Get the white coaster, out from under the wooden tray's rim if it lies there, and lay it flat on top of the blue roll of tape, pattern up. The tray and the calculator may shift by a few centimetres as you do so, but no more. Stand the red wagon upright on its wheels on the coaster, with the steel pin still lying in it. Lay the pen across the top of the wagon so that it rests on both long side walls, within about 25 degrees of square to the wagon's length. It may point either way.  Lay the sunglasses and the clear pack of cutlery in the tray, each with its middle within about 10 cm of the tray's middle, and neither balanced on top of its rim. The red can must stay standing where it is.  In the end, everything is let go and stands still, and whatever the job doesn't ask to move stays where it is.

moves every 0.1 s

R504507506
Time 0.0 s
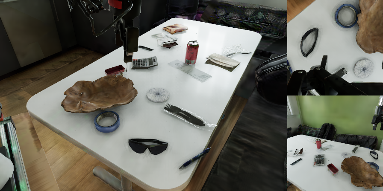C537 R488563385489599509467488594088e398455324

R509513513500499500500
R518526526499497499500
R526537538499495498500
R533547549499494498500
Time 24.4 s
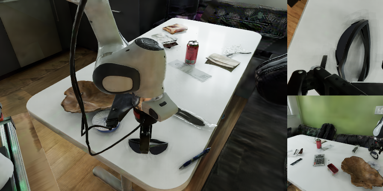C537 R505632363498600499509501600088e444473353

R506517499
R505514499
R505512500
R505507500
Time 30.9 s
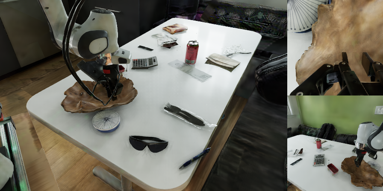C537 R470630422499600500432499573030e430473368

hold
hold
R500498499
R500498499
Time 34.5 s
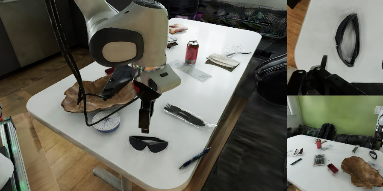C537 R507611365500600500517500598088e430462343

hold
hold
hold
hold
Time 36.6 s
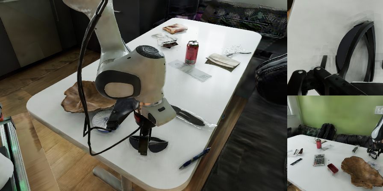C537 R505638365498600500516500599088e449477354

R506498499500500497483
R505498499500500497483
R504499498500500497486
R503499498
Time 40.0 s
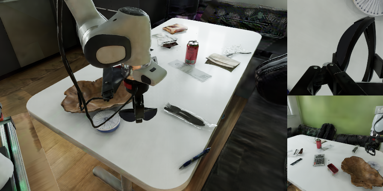C537 R498619382501600502487498599059e432465351

R451496561497466501490
R454499560497465501490
R456499561498465501490
R461501558498468500490
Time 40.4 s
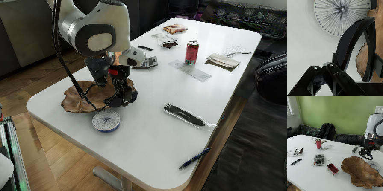C537 R481618404500600502450498587059e427465355

R466503557498471500490
R474509548497477500490
R480515540497482500490
R490522527496489501490
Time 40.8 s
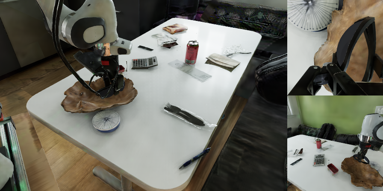C537 R471618418500600503433498574059e425466358

R497527518497493501490
R503528511497496500490
R505528508498497499490
R506527507498498499490
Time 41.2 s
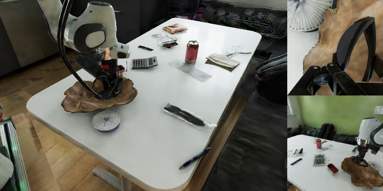C537 R469625420499600501430498571059e427469364

R505527507
R505520507
R505515507
R505510507
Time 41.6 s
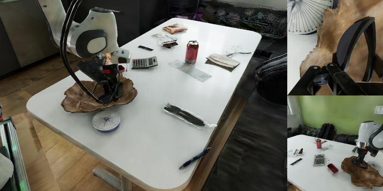C537 R469629420498600501430498571059e430472367

R505507507
R505505507
R504505506
R504505505
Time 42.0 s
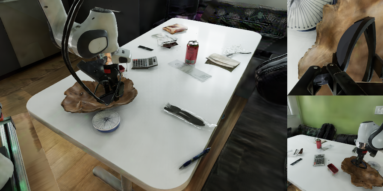C537 R470630422499600501429499570059e430473367

R503505503
R502504501
R502502500
hold
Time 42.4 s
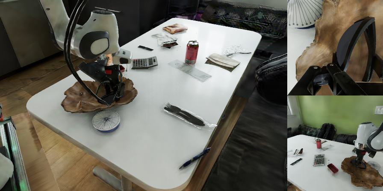C537 R470631422499600500428500570059e431474369

hold
R500498499
R499498499
R499498499
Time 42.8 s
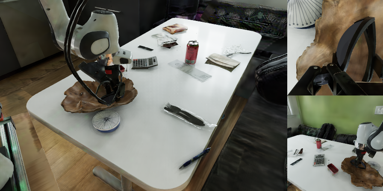C537 R471631422500600500429500570059e431474369

R499498499
R499498499
R499498499
R499498499
R499498499500500500514
R499498499500500500514
R499498499500500500514
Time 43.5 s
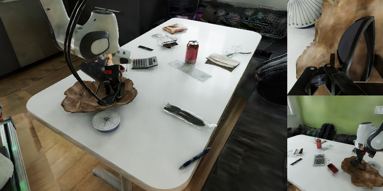C537 R471631422500600500429500570066e431474369

R499498499500500500507
R499498499
R499499498
R498500498
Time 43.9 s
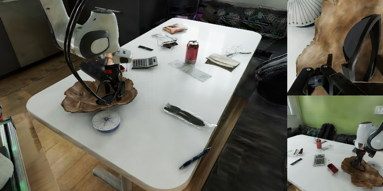C537 R471631423500600500429500570073e430474369

R498500498
R499500498
hold
hold
R500489500
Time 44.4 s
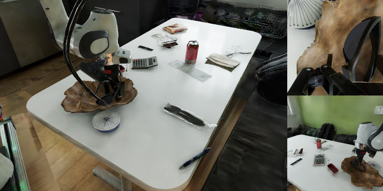C537 R470630422500600500429500570073e430473368

R500478500
R504459498500506500500
R507443496500512501500
R524438490499522501500
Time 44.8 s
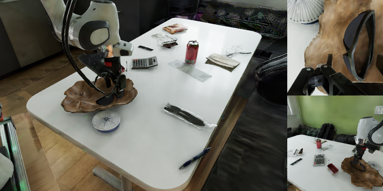C537 R473621423501600501434500575073e427469363

R538439485500530501500
R554456480500537501500
R564472479500541502500
R570489481500543503500
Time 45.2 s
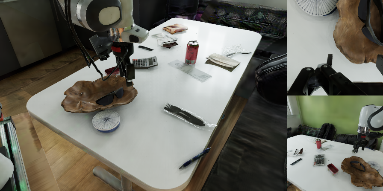C537 R489606415503600501465500594073e424464354

R572500484500544503500
R573506487500545503500
R574510490500545503500
R578512491500545503500
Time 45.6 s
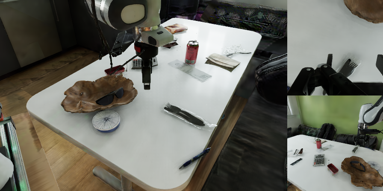C537 R509603408503600500511500599073e430467355

R581513490501545503500
R581513491501541504500
R580513491501537504500
R566513495501528503500
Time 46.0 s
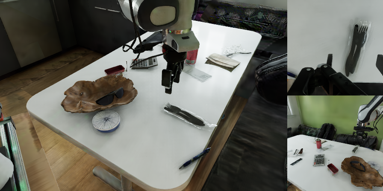C537 R531603401503600499550499587073e439473360

R554513500501520503500
R533514506501511503500
R518513510501506504500
R509511511502503504500
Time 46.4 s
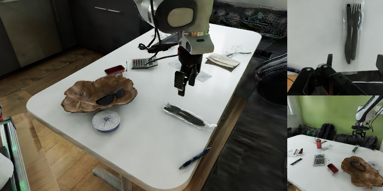C537 R541604399503600498560500580073e444478362

R505510510502502504500
R504509509502501503500
R503509508502501503500
R504508507502500503500
